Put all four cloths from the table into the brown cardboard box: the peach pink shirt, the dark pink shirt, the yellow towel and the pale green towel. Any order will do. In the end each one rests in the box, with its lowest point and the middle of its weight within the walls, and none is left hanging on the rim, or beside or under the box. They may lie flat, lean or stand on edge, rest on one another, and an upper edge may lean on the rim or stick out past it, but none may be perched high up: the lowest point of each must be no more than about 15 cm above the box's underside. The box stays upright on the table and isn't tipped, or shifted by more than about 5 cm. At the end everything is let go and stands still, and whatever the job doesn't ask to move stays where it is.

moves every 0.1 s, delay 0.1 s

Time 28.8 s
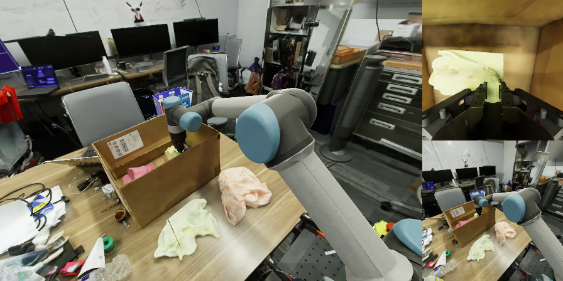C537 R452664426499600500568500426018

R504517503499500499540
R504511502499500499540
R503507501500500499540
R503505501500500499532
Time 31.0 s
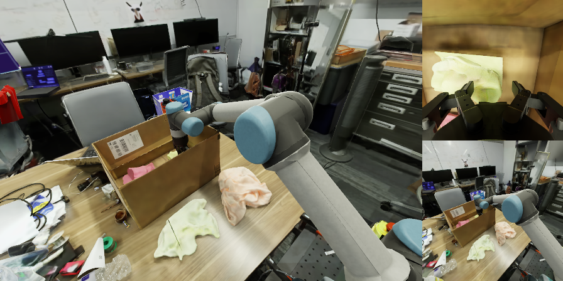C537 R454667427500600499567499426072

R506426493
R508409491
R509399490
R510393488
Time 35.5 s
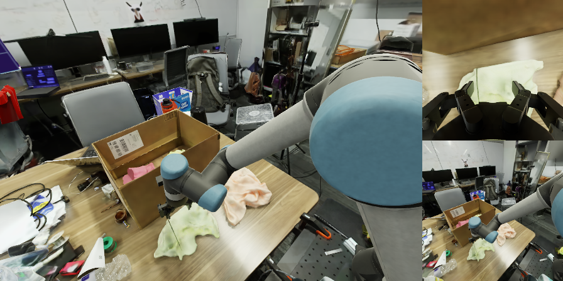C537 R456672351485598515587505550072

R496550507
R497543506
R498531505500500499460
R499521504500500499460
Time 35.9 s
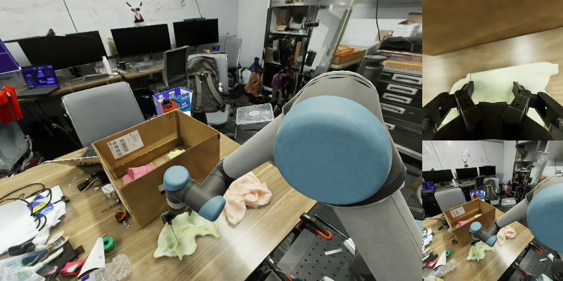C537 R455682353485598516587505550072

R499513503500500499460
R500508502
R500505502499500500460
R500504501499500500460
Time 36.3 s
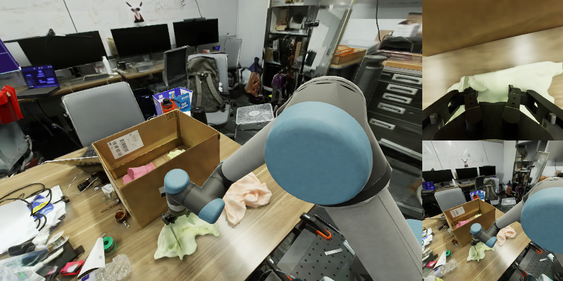C537 R455685353486598516587505550047

R501504500499500500460
R501503500499500500460
R501503500
R501504500
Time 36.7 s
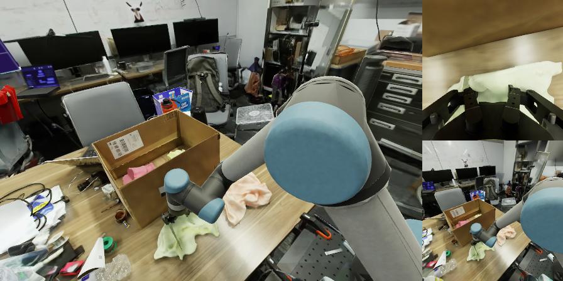C537 R455685353485598516587505550047

R501504500
R502504500
R502495499
R503486498
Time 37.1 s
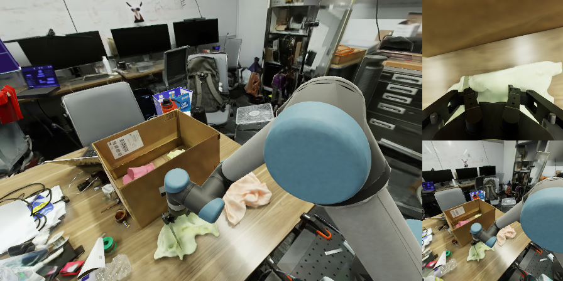C537 R455684353485598516587505550047

R504467497
R505451495
R506434494500500499460
R507423493500500499462
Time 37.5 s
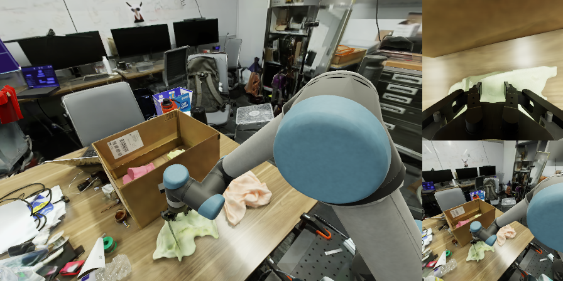C537 R455676353485598515587505550033

R506424493500500500467
R505429494500500500469
R504447495500500500469
R502465497500500500469
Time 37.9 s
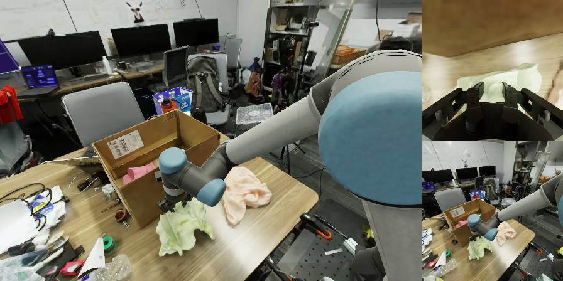C537 R457660352486598515587505550031

R501479498
R500488498
R500493499
R499495499
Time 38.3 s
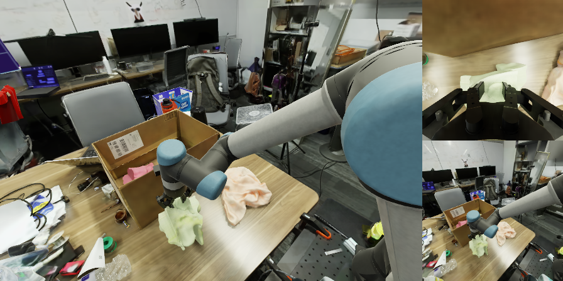C537 R458655351486598515587504550031

R499496499
R499497499
hold
hold
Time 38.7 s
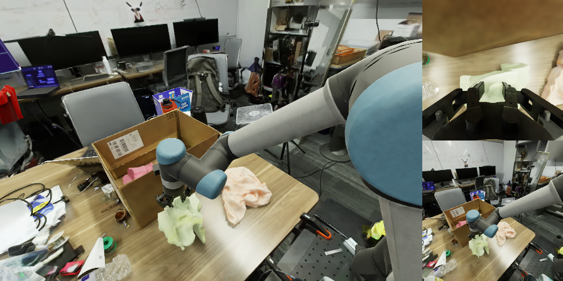C537 R457654351486598515587505550031

hold
hold
hold
hold
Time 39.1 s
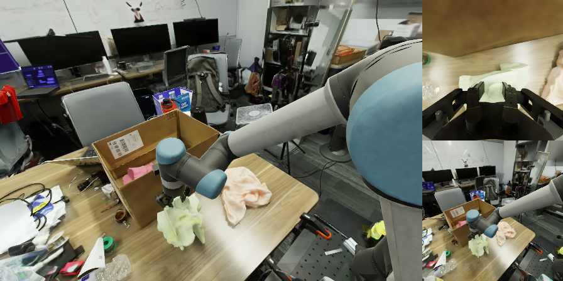C537 R457654351486598515587505550031

R501495500500499500490
R502488499
R502471499501498501490
R502456499501497502490
R501435500502497503490
R501419500502496504490
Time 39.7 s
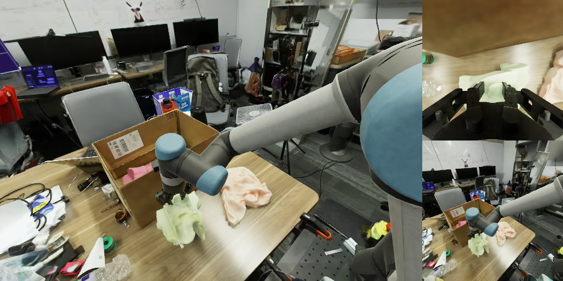C537 R458647351485598516586505551031

R501405500503496505490
R501396501503496505490
R501390501503496505490
R500387501503496505490
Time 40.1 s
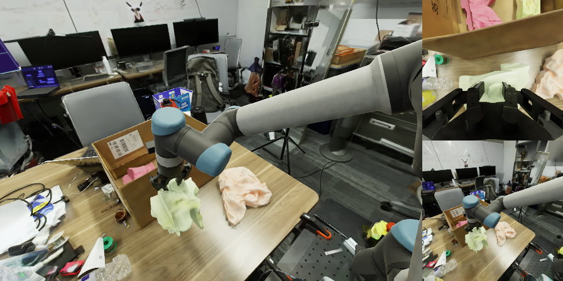C537 R457624351480596518584507554031

R497386505504495506490
R493386509504495506490
R483391520504494507490
R475396531504494507490
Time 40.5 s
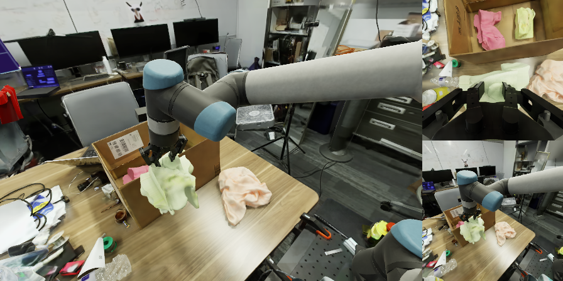C537 R456596352475595520581509558031

R461411546505494507490
R450426558505494507490
R440448569505494506490
R433466576504494506490
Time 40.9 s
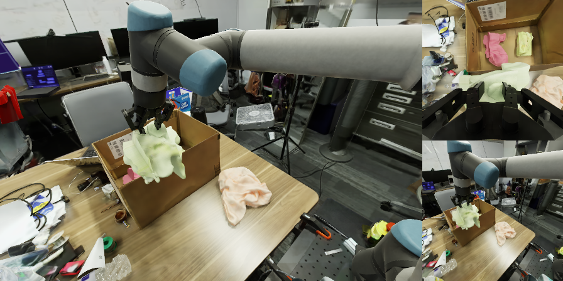C537 R446575363468592522577512562031

R429483581504495505490
R426494584503495505490
R425503586503495505490
R425509587503495505490
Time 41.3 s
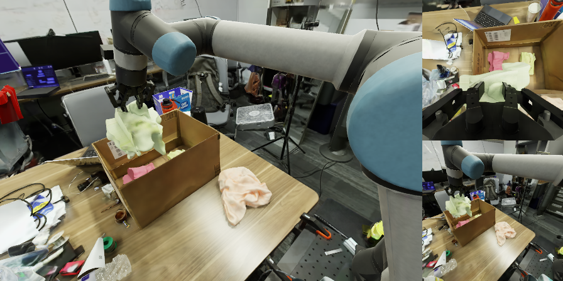C537 R426569385462589524574514566031

R430528581502496503490
R435545576501496501490
R451571558498497496490
R465591542495498492490
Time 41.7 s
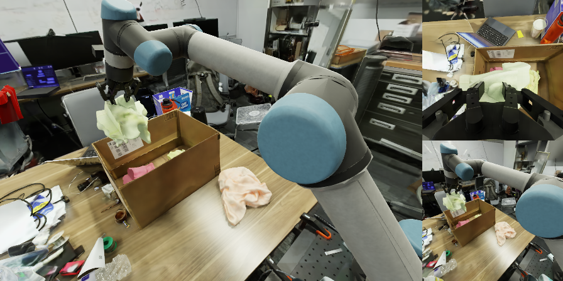C537 R411575401459588524571514569031

R480606525493499489490
R489614514492499488490
R494618507492500488490
R497620504493500488490
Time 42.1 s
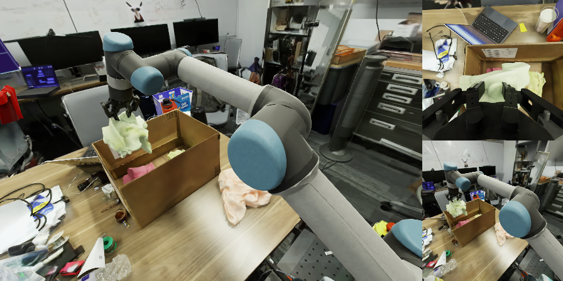C537 R406598406466592519572512569030

R497618502494500489490
R497616501494500490475
R497604500495500491481
R498594499495500492488
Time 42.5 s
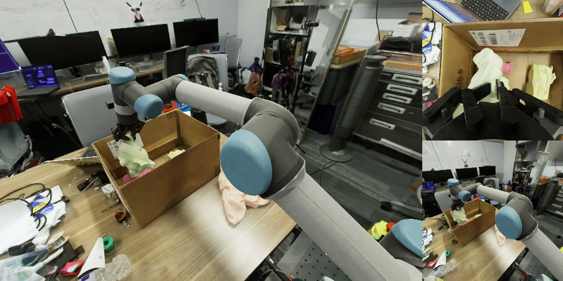C537 R405624407474595515573509568011

R500500500500500500490
R500500500500500500495
R501488500
R500493500
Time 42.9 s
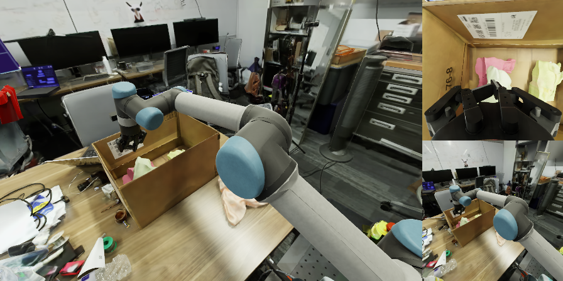C537 R404630407476596514573508568000

R500498500
hold
hold
hold
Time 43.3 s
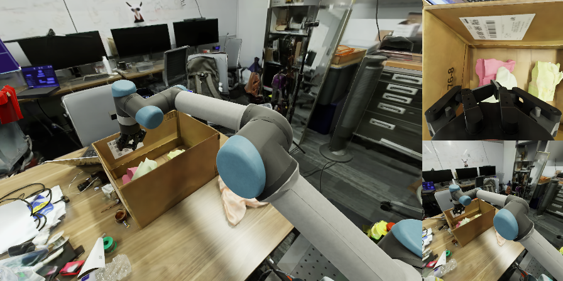C537 R404630407476596514573508568000

hold
hold
hold
R507498492498500497540
R514496484496500494540
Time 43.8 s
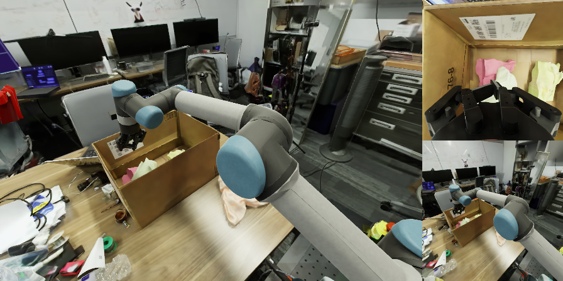C537 R404630407476596514573508568000

R522494474494500490540
R529493466493500487540
R533492460491500485540
R536492457491500484540
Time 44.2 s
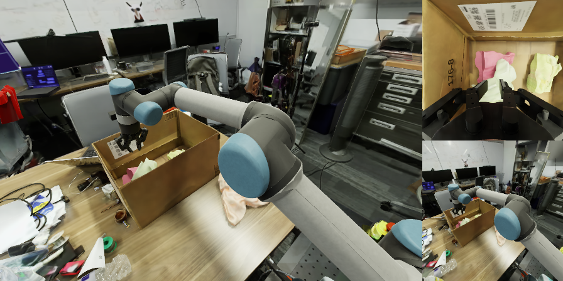C537 R410628401484598509573506568040

R535492458491500485540
R533493461491500485540
R524495471494500489537
R516497481496500493524
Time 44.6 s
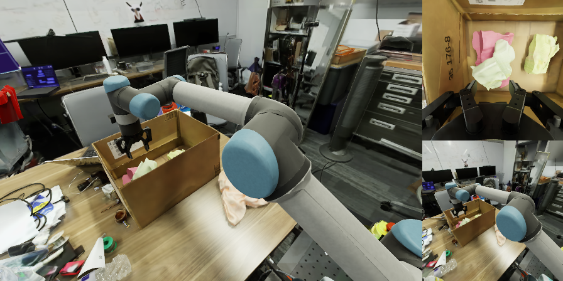C537 R418626391497600502574501567075

R509498489498500496510
R505499494499500498505
R503500497
R502501498
